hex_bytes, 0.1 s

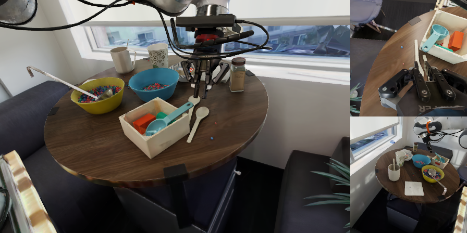R 38 277 461, -23 81 -54, -92 0 39, 21. Camera 354, -7 60 80, 99 11 0

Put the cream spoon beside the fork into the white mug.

7FE7FF818800800800C30
